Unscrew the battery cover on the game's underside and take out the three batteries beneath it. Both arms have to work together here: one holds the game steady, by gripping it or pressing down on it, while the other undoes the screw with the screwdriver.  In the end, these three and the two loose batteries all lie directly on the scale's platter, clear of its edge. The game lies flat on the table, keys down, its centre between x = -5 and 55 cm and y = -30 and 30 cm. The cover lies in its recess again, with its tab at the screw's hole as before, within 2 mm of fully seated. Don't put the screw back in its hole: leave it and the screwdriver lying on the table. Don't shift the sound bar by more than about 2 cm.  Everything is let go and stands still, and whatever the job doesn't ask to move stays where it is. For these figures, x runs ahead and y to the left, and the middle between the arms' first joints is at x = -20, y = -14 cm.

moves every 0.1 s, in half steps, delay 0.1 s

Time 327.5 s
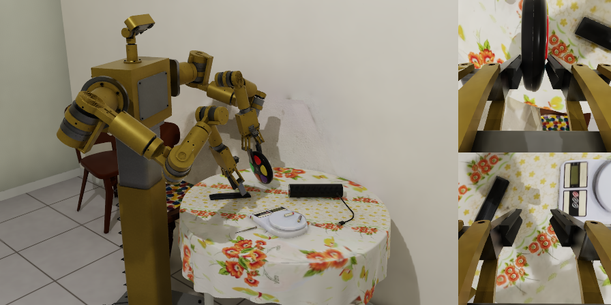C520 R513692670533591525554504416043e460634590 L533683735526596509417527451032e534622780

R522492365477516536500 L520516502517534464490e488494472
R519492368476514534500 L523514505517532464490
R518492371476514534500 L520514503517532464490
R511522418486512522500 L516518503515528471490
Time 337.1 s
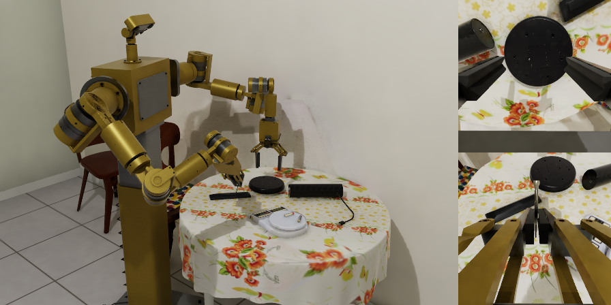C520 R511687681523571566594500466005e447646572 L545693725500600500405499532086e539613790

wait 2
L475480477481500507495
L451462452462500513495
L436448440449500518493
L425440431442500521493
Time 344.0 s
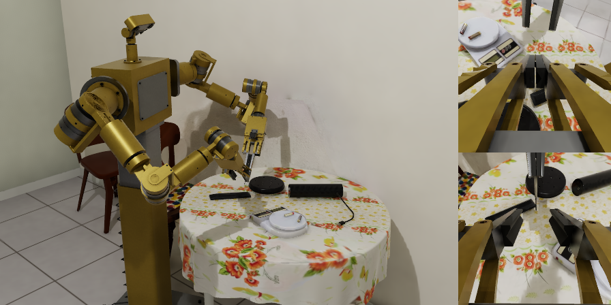C520 R515681679527568568594499465042e448644570 L522678697482575437402493520001e533637816

R544522571510502499509 L545498543531452508500
R547520572510502499506 L544496540531452508500e517470452
R547520572510504499509 L546498539531450508500e514470444
R545520573510504499506 L540498535529452509500
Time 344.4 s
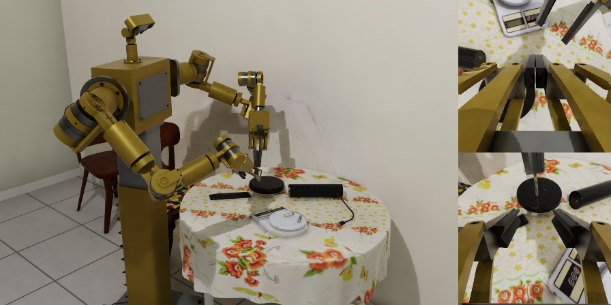C520 R526685693530563572593499462050e449648583 L532679708497588453403485479001e537630810

R545522573509504497509 L541498538529452511500
R547520572509504497506 L544496540529450511500
R544530576508502499507 L544496540531450510500
R542540576506502500500 L541498538531450510500
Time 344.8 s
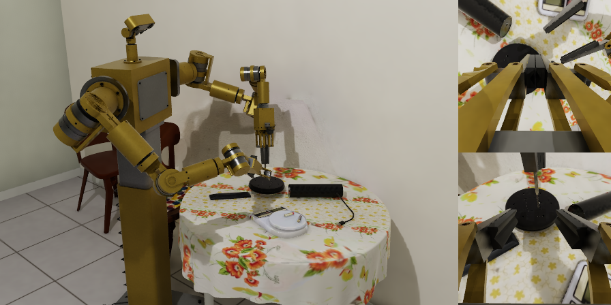C520 R537691706534558574592498460058e451649597 L542679718503597475421487440001e539621799

R531544570 L541498538531450510500
R520546563 L539500539531450510500
R509524537 L525524523519468506500
R500502517 L513546508508486504500
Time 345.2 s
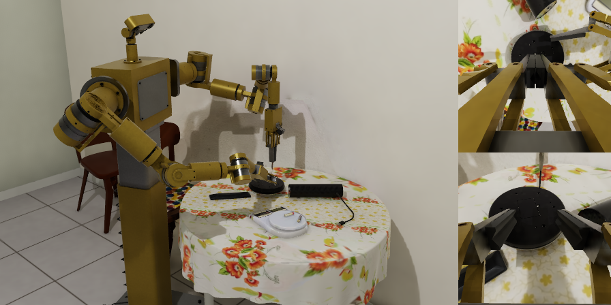C520 R543701718534557575591499459061e452647611 L550681726501600497447498415001e539614789

R499496504 L502536506503494503500
L499512504
hold
hold
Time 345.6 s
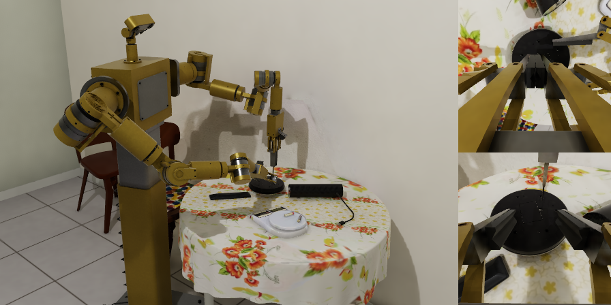C520 R543701720534556575591499459061e452646614 L550686727499600500451499413001e538615788

R501506508 L501500497500520500500
R500512517 L501500496500540500500
R499512522501498502500 L502498493499550498500
R497512522 L503496490499556498500
R501508515 L503496490500558500500
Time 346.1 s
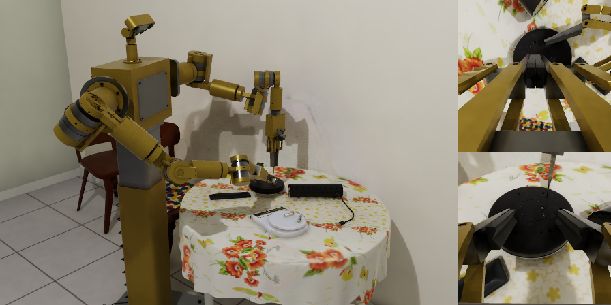C520 R543704722533557575592500460061e452645616 L551686726500600500426500432001e538615788

R498510507 L501498491500558500500
R497510499 L502498493499558498500
R497510497 L504498492499560498500
R498510494 L503498490500560500500
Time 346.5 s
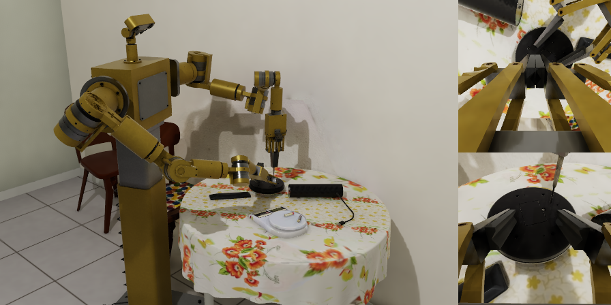C520 R543704724533556576592500460061e453644618 L551686724500600500404500473001e539613787

R496510495 L503496490500558500500
R497508499 L502498493500548500500
L501500496500538500500
L498502501500522500500
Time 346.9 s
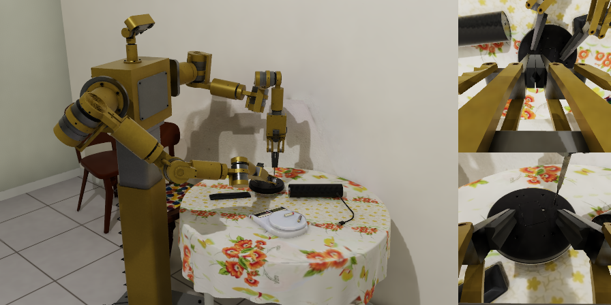C520 R543704724534555576592500460061e452645618 L551686723499600500401499513001e539611786

L497506503500506500500
L496508506
L496508506
L497506503
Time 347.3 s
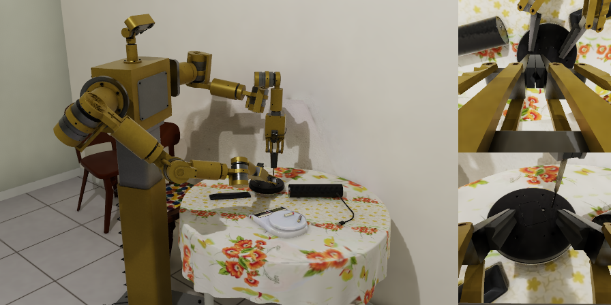C520 R543704724534555576592500460061e452645618 L550686723499600499402499520001e539612786

hold
hold
hold
L501504508
L500508517
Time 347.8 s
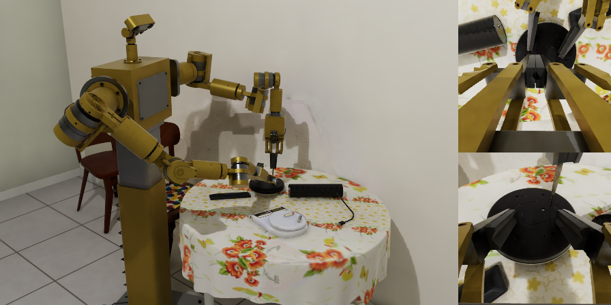C520 R543704724534555576592500460061e452645618 L550687724499600499402499520001e539612787

L500506513
L499502504
hold
hold
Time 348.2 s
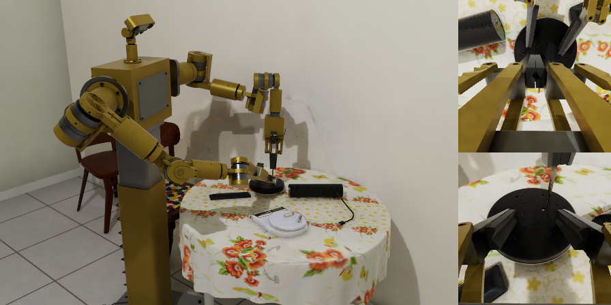C520 R543704724534555576592500460061e452645618 L550688725499600499402499520001e539613789

L499504503
L496508506
L497506503
hold
hold
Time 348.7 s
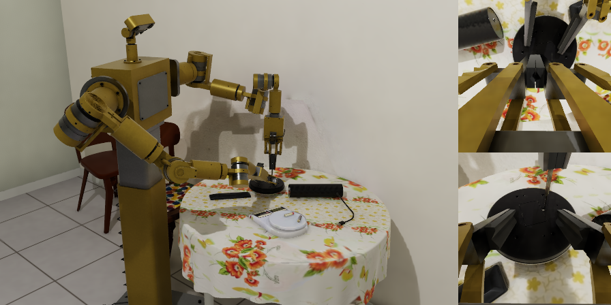C520 R543704724534555576592500460061e452645618 L549689726499600500402499520001e539614789

hold
L498502501
L496504501
L497504503
L498506505
L498506505
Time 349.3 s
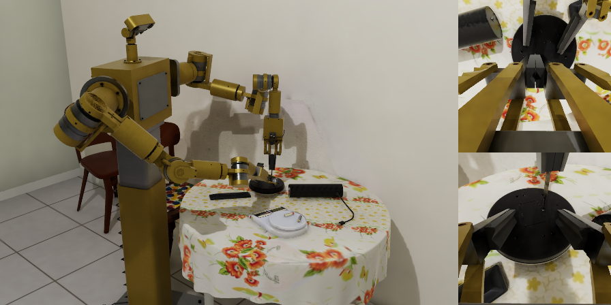C520 R543704724534555576592500460061e452645618 L549690726499600499402499520001e539615790

L495506504
L495508504
L496508506
L498506505
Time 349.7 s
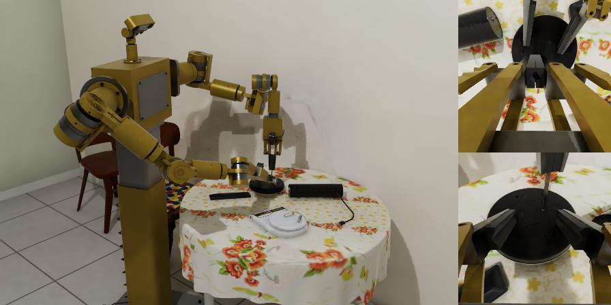C520 R543704724534555576592500460061e452645618 L549690726500600499402500520001e539615791

L499504503
L499504503
L499504503
L497504503
L497504503
L498502501
hold
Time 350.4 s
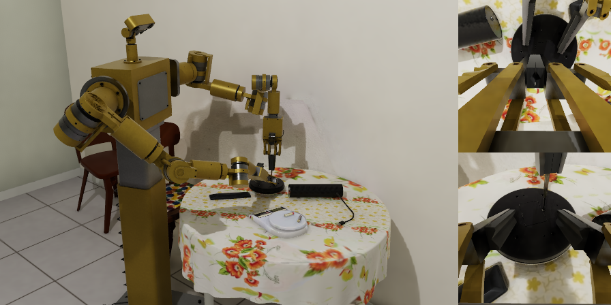C520 R543704724534555576592500460061e452645618 L549690727500600498402500520000e539616791

hold
L499504503
L499504503
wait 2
L497504503498494501500
L496506506497486499500
L498506507498474501500
L499504504501466502500
L499504503501464502500
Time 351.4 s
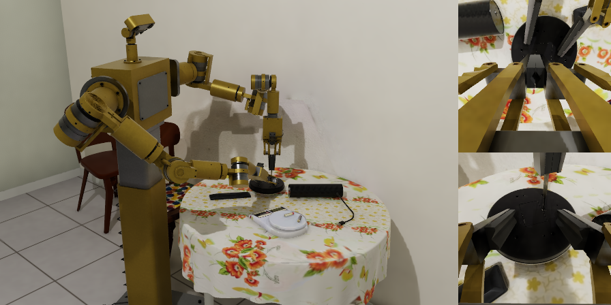C520 R543704724534555576592500460061e452645618 L549690727500600497400501505000e539617793

L496504501500464500500
L497504503501466502500
L499504503501466502500
L499504503500480500500
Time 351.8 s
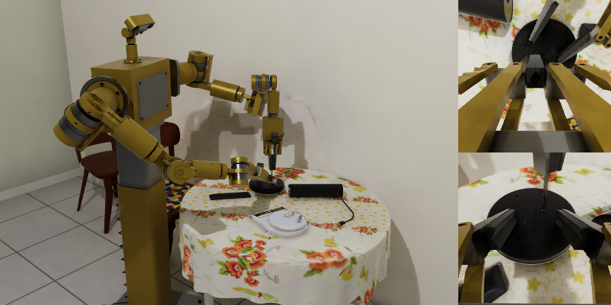C520 R543704724534555576592500460061e452645618 L549690728500600497403500477000e539618793

L496504501
L498502501501480502500
L500500500501460502500
L502500499501452502500
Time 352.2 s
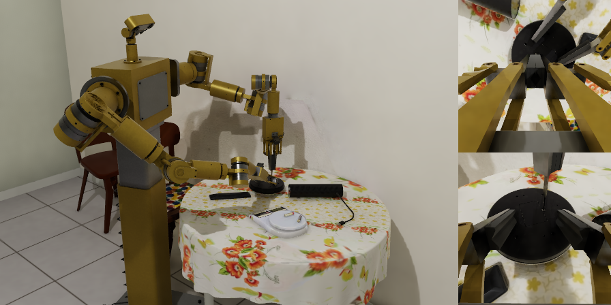C520 R543704724534555576592500460061e452645618 L549690728501600497408499462000e539618793

L502500499501448502500
L500500500501446502500
L500500500501442502500
L500498500499442503500
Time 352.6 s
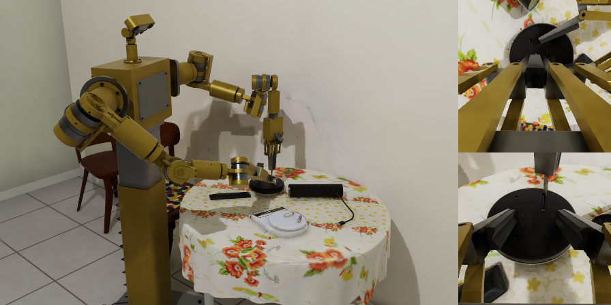C520 R543704724534555576592500460061e452645618 L549690728500600497431498428000e538619792

L499498498499444503500
L502498499501444502500
L502498499501446502500
L499498498500450500500
